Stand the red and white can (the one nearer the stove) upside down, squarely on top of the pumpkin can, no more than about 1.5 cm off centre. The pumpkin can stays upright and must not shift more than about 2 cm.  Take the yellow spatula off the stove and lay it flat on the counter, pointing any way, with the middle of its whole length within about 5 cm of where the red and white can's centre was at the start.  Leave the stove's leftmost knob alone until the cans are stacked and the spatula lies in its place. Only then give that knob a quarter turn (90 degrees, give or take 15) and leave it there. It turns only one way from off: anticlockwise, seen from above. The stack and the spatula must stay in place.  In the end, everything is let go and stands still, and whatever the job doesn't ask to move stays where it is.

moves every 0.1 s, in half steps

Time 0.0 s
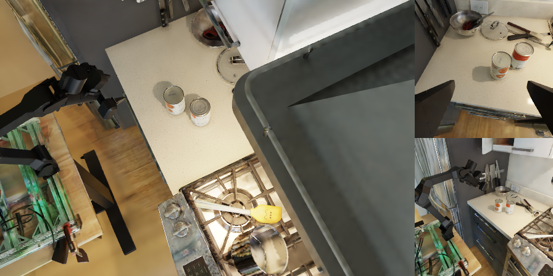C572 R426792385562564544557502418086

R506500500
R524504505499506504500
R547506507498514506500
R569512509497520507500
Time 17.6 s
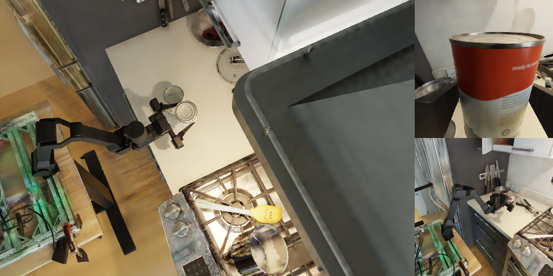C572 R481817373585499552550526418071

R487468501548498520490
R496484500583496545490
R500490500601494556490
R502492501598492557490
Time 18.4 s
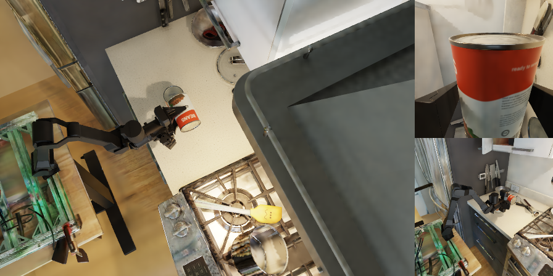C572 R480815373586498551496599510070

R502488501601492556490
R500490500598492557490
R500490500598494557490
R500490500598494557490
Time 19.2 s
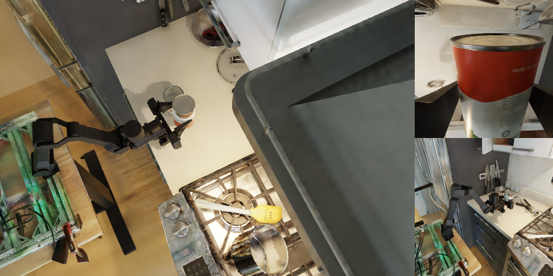C572 R480815374586500551449505586070

R502490501
R500488500
R499488502
R499488502
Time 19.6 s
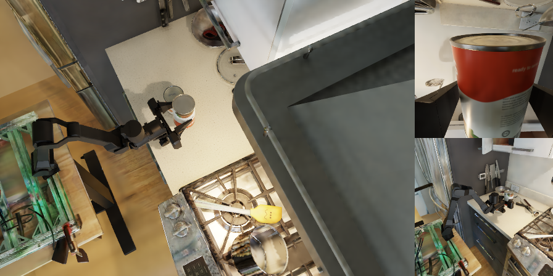C572 R480815374586500551449506586070

R500492500
R500494500
hold
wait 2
R498502512501502498490
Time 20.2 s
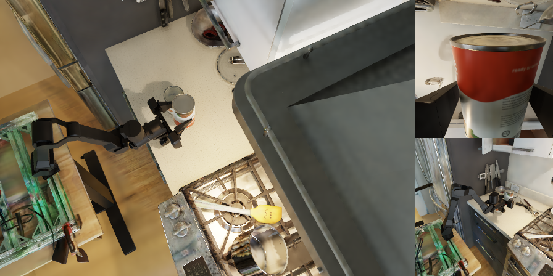C572 R480814374586498551449506586070

R491508541503504497490
R476512579508506497490
R464516600510506495490
R452516602512508496490
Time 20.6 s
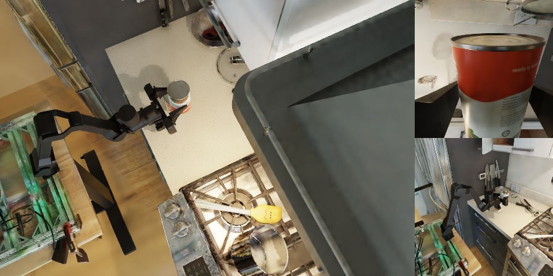C572 R475816390588493548453504588070

R453514583511508498490
R465512553509506499490
R487504518
hold
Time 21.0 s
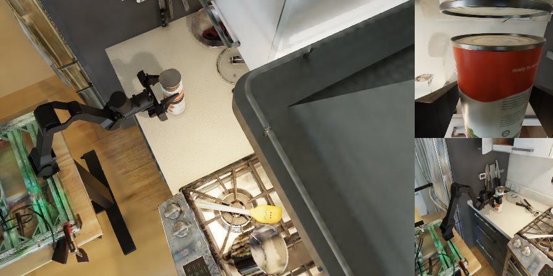C572 R469817399589490544456501590070

hold
hold
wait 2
R498504499
R498506499
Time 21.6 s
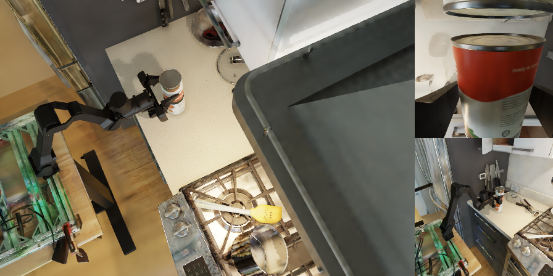C572 R469818399589490544456501590070

R497512497
R499510497
R501508498
R500512500
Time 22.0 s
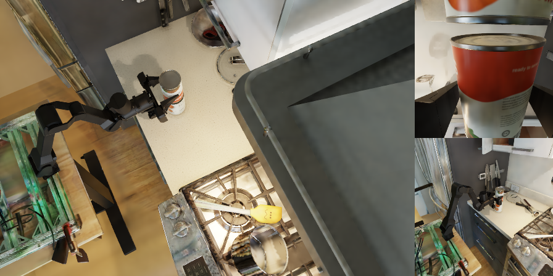C572 R469819399589490544456501590070

R501510498
R498512499
R500510500
R501512498
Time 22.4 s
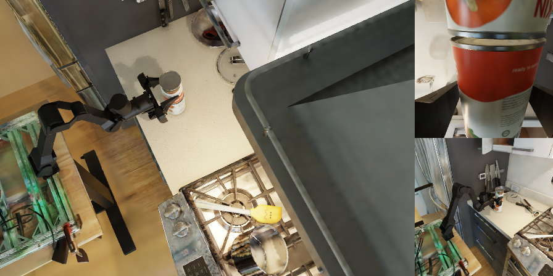C572 R469821399589490544456501590070

R501512498
R500510500
R500512500
R500514500
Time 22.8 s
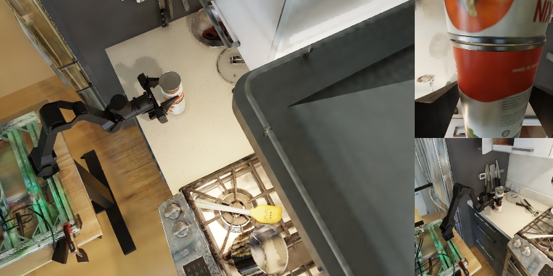C572 R468821399589488544456501590070

R500514500
R501518498
R500500500500500500490
R500500500
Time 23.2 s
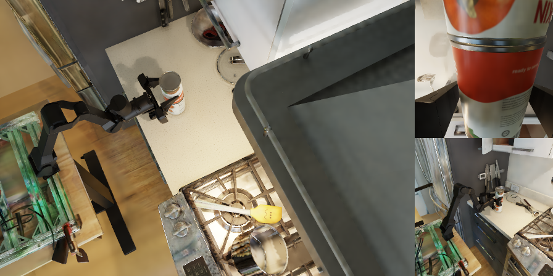C572 R469821399589487544456500590070

R500506500
R500506500
R500506500
R500508500499500502516
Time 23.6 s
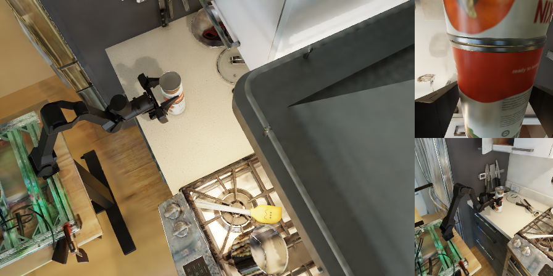C572 R469821399589488544456500590070

R500506500500500500516
R500504500500500500516
R500504500
R501504498
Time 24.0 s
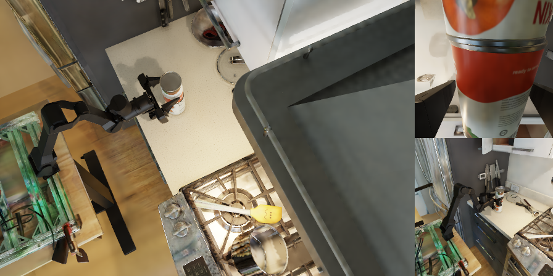C572 R469821399589487544456500590085

hold
R484490492495500507500
R466480483489500513500
R447466471482500519500
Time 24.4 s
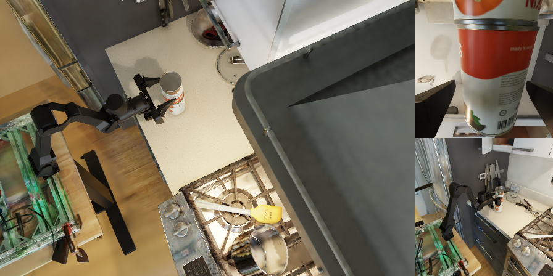C572 R464818396590495544456502590085

R434454466478500524500
R455456455477504526500
R480462447478508528500
R497470452483510521460
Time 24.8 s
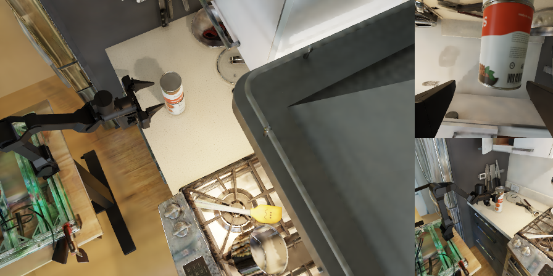C572 R457810387590517540458507591079

R500476461487508517460
R501488481454496491464
R500496494419484471486
R500500500402478460507
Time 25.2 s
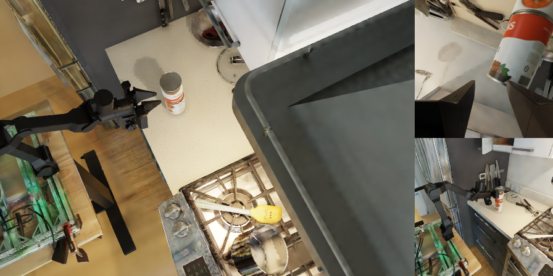C572 R457807383590523537457544578037

R500500500402478458500
R499498502402478458500
R499500502402478460500
R500498500401478458500
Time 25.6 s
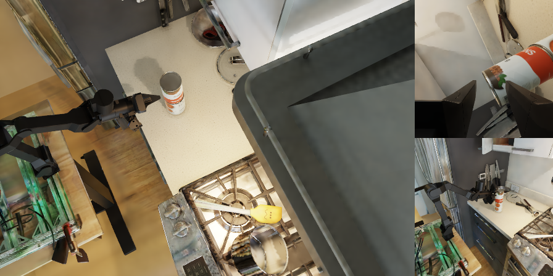C572 R457808383590523537467591523035

R500500500402478458500
R500500500402480458500
R500502500402480460500
R499502502440486477500
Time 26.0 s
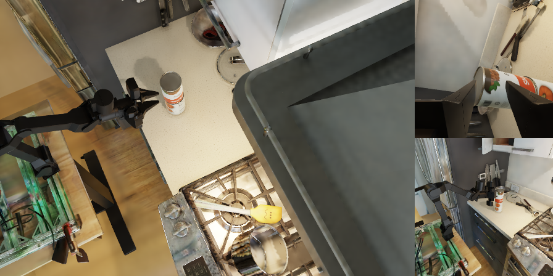C572 R457808383590522537495591458035

R499500502479494492500
hold
hold
hold
